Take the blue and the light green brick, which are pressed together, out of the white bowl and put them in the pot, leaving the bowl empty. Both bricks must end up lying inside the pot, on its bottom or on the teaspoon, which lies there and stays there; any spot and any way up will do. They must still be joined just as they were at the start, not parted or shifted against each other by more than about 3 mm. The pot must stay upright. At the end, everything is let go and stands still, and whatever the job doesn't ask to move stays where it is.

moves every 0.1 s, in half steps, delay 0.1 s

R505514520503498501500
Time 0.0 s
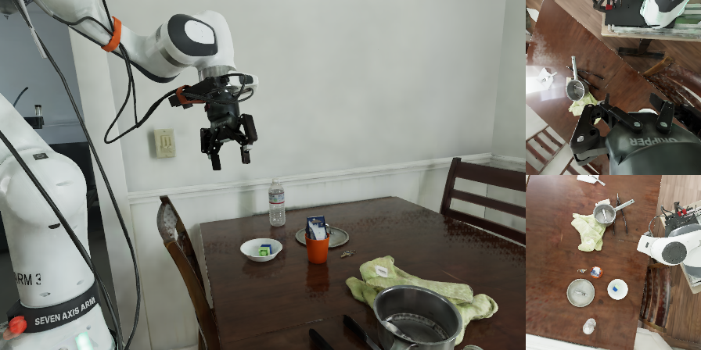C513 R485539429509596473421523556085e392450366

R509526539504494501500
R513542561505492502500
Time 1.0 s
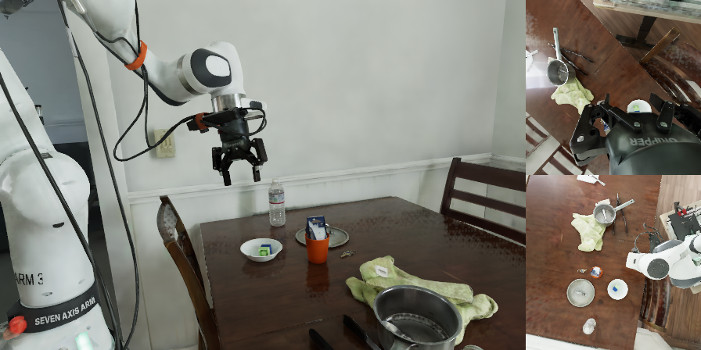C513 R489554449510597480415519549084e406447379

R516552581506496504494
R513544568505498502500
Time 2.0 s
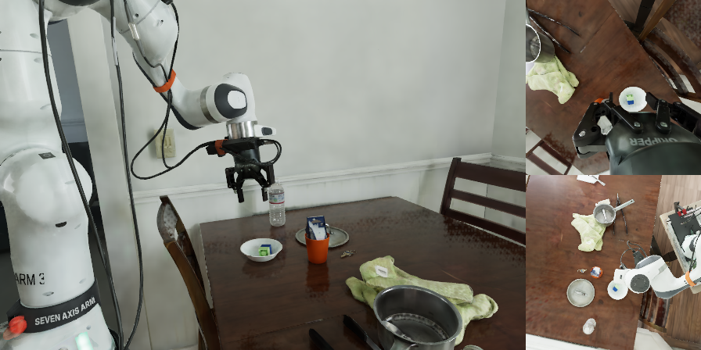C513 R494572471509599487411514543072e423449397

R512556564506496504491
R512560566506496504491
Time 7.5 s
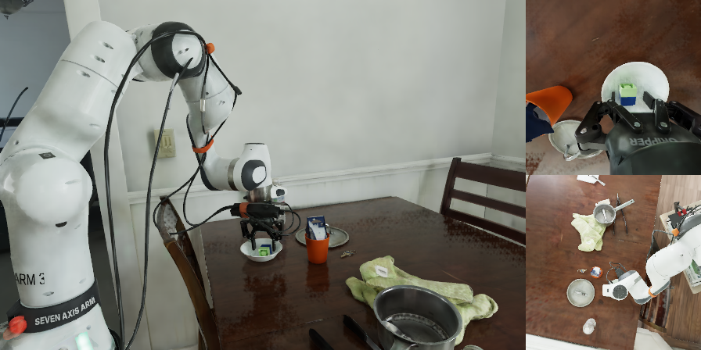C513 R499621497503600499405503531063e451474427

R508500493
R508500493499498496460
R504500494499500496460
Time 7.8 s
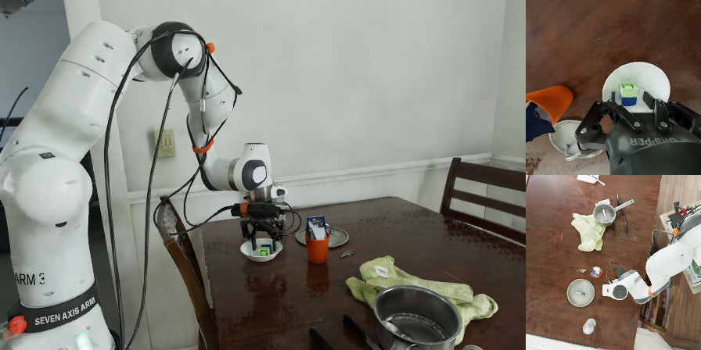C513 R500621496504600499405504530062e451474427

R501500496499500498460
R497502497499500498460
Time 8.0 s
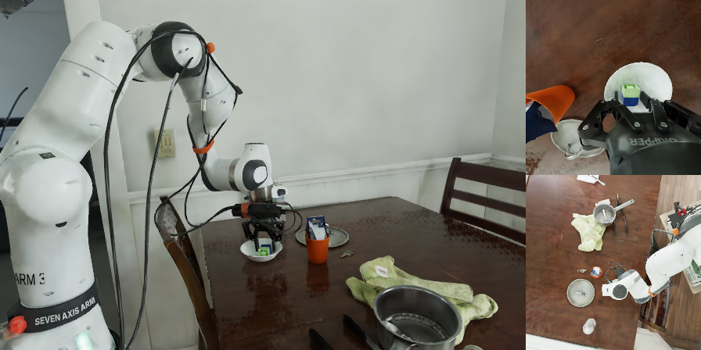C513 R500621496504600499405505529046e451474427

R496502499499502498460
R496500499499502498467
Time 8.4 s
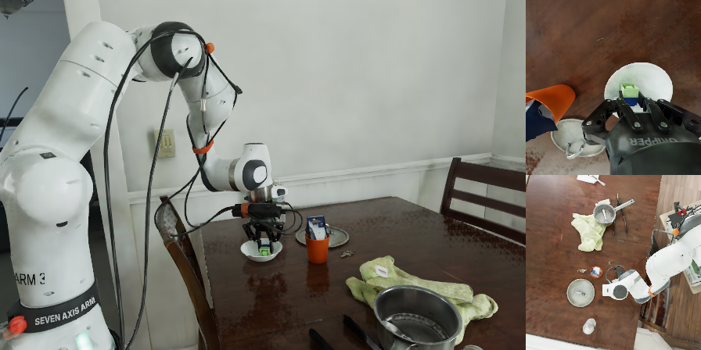C513 R500621496505600499404505529032e451474427

R497500497
R497500497
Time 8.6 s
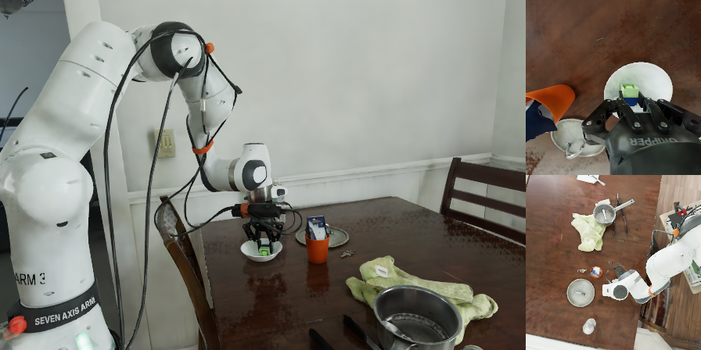C513 R500621496505600499404505529032e450474427

R497500497
R497500497
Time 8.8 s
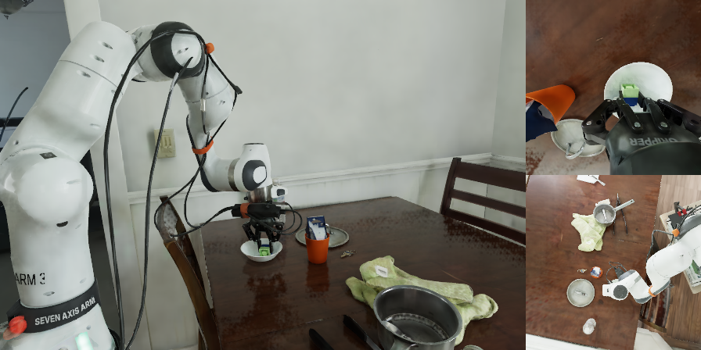C513 R500621496505600499405505530032e450474427

R497500497
R497500497
R497500497
R497500497
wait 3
R499476498
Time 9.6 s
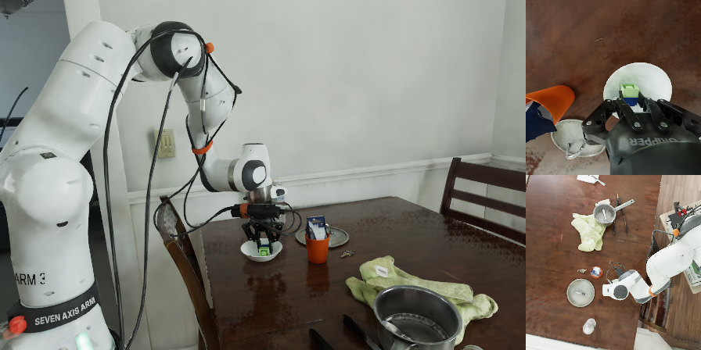C513 R500621496505600499405505530032e450474427

R499452498
R504412494502500499490
R507376491
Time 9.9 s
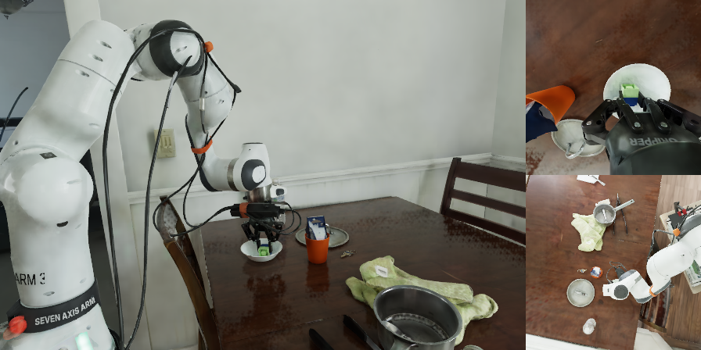C513 R500619496506600499405506530032e450473427

R520350472504500501490
R528338452505500502490
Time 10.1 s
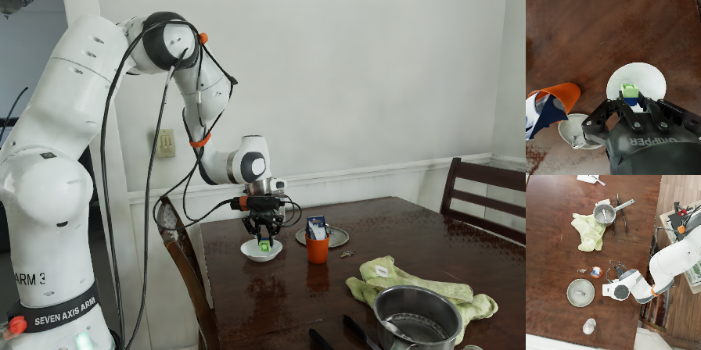C513 R501612495507600499405507530032e447469424

R536366433506498504490
R541396422506496504490
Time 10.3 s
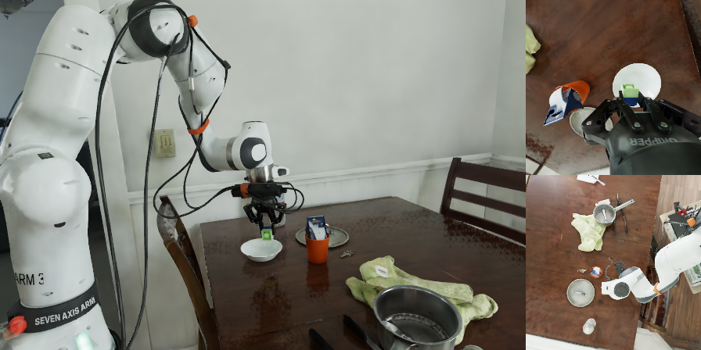C513 R504602492508600500405507531032e444464418

R538426421506496504490
R525452445504494505490
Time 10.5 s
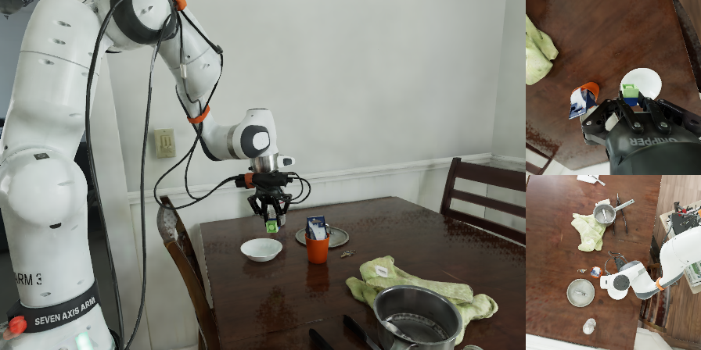C513 R508594486508600501406507532032e442460413

R526466447504494505490
R532474446506494504490
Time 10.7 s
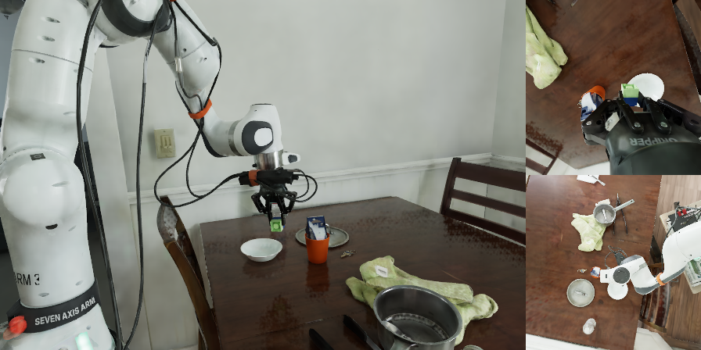C513 R511592480508600501406507532032e441458409

R544476436506494504490
R539478448507496502490
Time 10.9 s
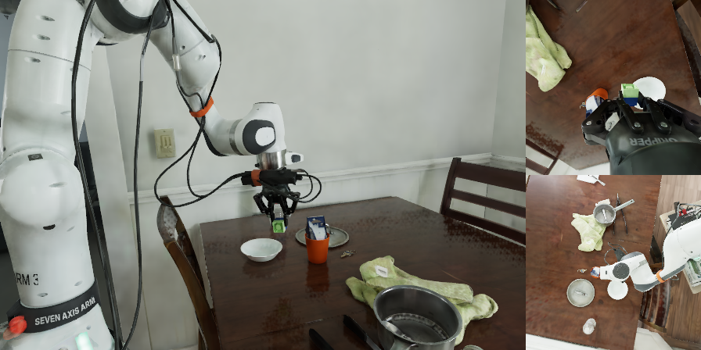C513 R513591476507600501405506532032e440457408

R544478444507496502490
R546480444509494501490
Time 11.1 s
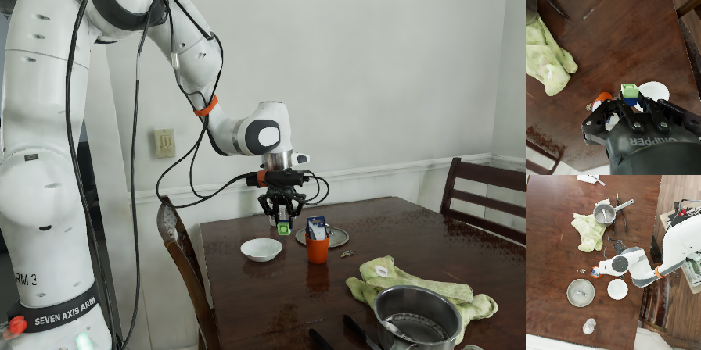C513 R516591470506600501405506532032e441457406

R554480437509494501490
R547482452508494499490
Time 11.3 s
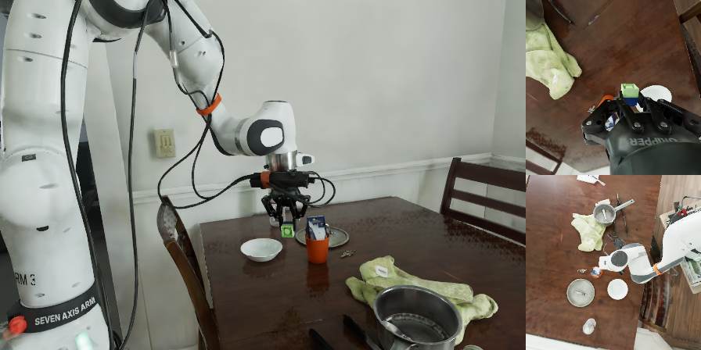C513 R518591466506600501405505532032e441456404

R550482449508496499490
R552482448508494499490
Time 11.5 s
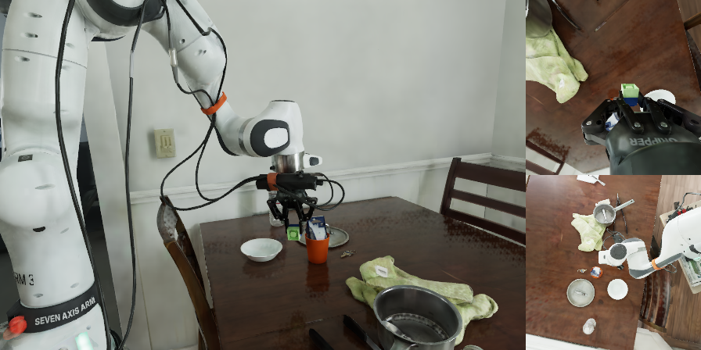C513 R522590460505600502405505532032e442456403

R557482440510494499490
R551482453509494497490
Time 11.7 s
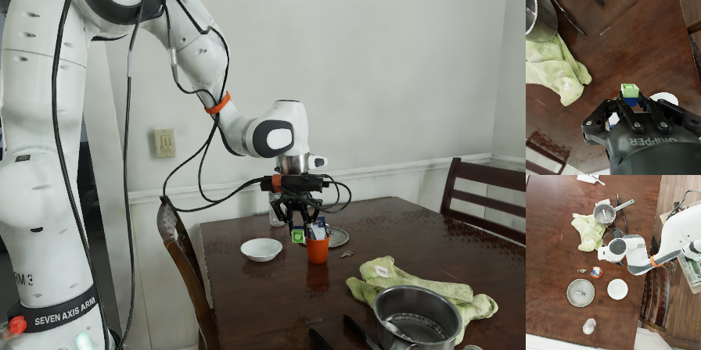C513 R525590456505600502405504532032e442456401

R552482448509496497490
R554482447509496497490
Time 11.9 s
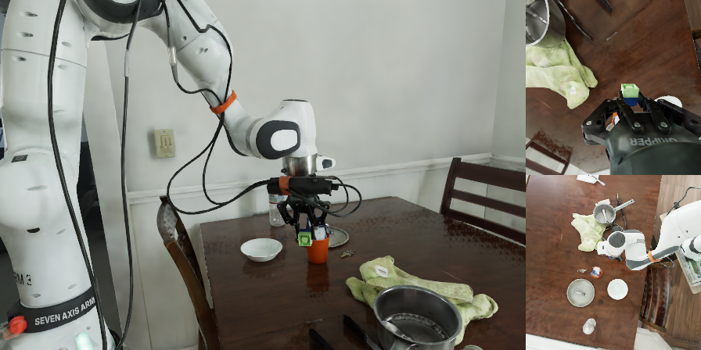C513 R528590450505600503405504532032e443456400

R559482439509494497490
R553482452508494497490
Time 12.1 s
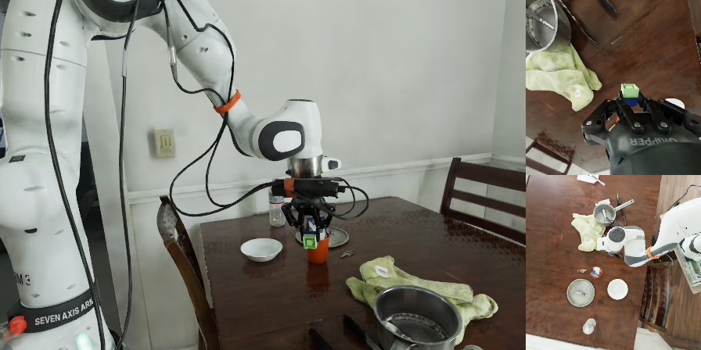C513 R531590446505600504405504532032e444456399

R556484449508494497490
R560484447508494497490
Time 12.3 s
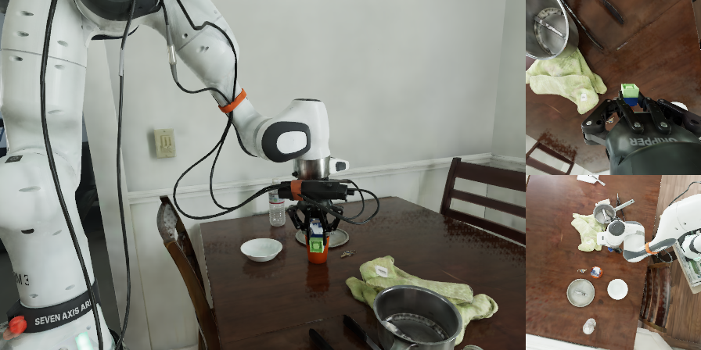C513 R534590440506600504405504532032e444456397

R567484443509494497490
R563484455509494497490
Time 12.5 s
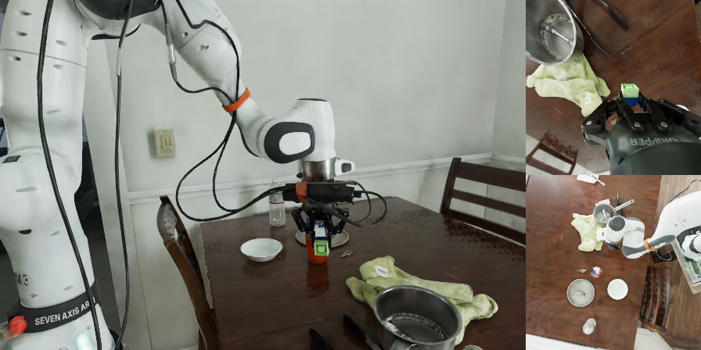C513 R536590435506600505405504532032e445456396

R568486453509496497490
R572488452508494497490
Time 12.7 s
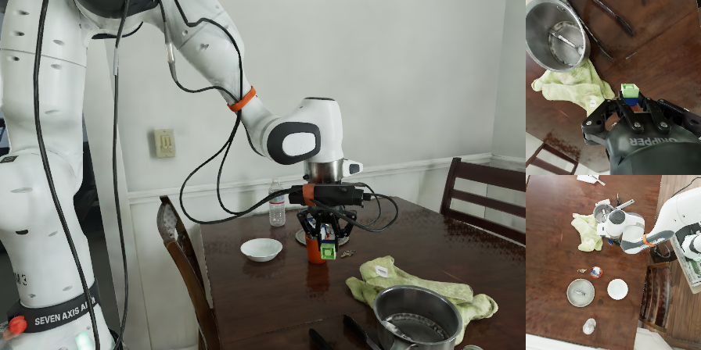C513 R539590430506600506405504532032e445456395

R580490445508494499490
R570492457508494499490
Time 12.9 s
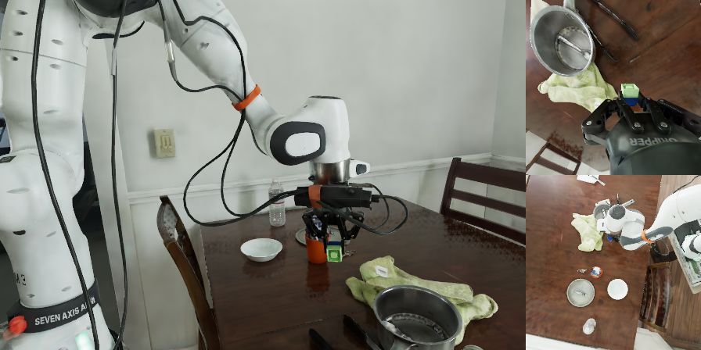C513 R542589425507600506405504532032e446456394

R573494454508494499490
R573494449509494501490
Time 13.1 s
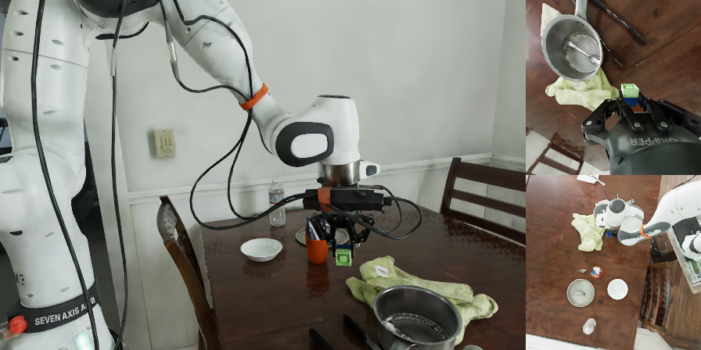C513 R546589420507600507405505532032e448457392

R577494442509494501490
R569492455507494502490
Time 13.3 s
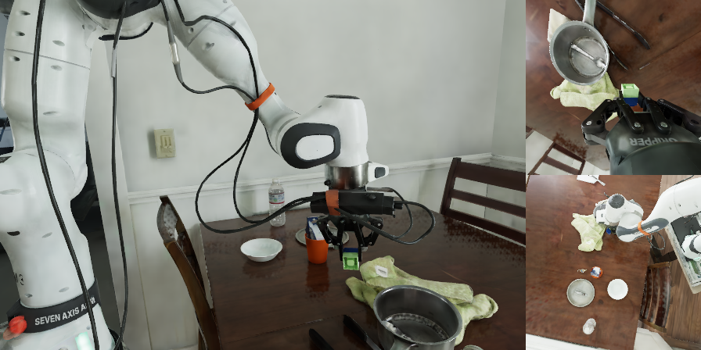C513 R549589416507599507405505532032e450457391

R572494452508494499490
R574494451508494499490
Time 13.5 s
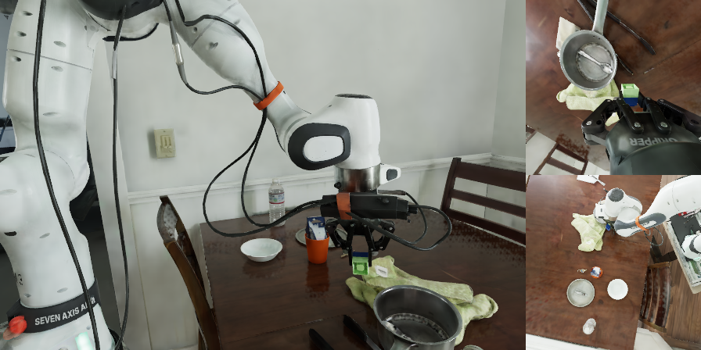C513 R553589410507599508405504532032e451458390

R580494443509494501490
R569494455509494501490
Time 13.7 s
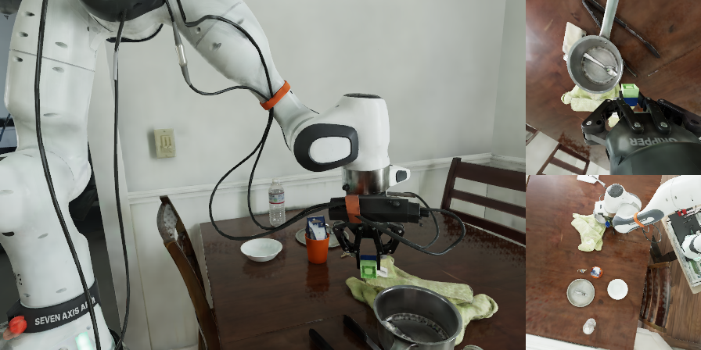C513 R556589406508599508405505532032e453459389

R570498452509494501490
R570502457508494499490
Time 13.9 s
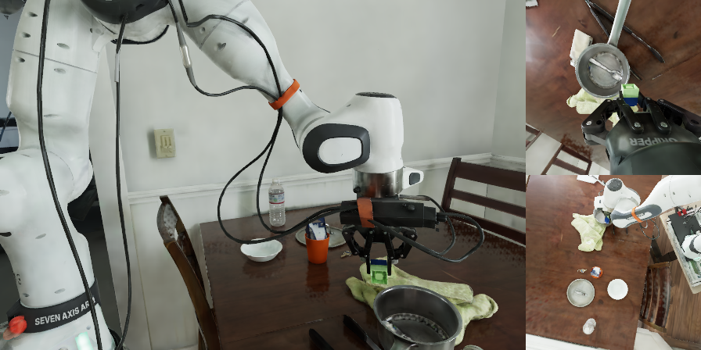C513 R559589401507599509406504532032e455460388

R568502457508494499490
R559502469508494499490
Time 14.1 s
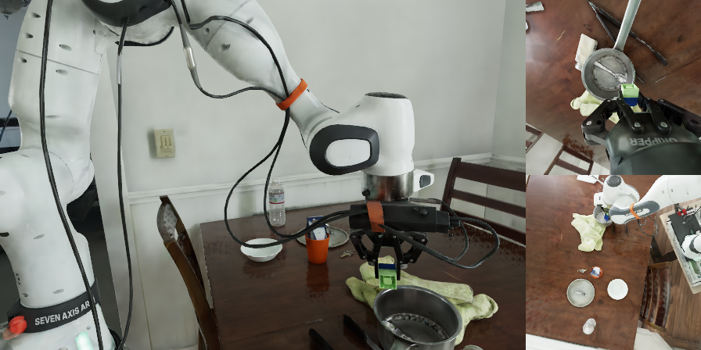C513 R562589397507599509406504533032e457462387

R555504475508494499490
R551504482508494499490
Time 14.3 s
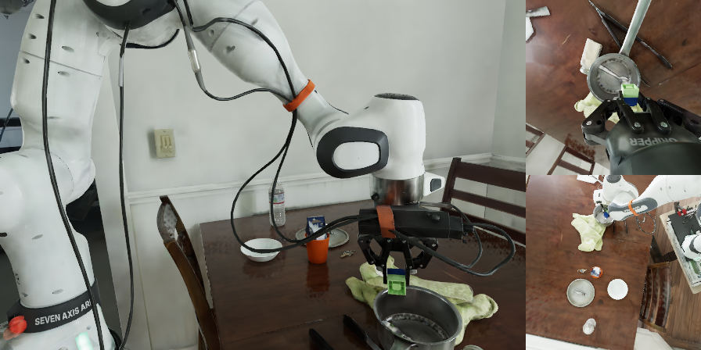C513 R564590393507599509406504533032e459463386

R548504486508494499490
R546504486508494499490
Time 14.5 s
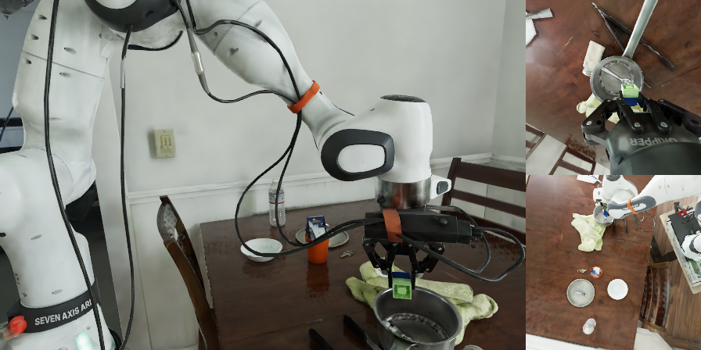C513 R566591391508599509406504533032e460464385

R543502489508492499490
R539500495508492499490
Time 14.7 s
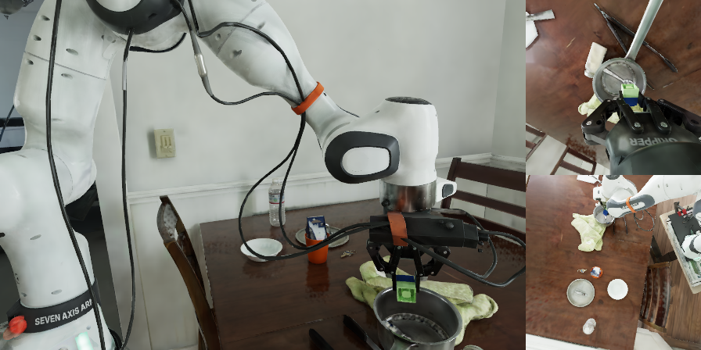C513 R567592390508599510406504533032e462465384

R535502498508494499490
R534506501508494499490
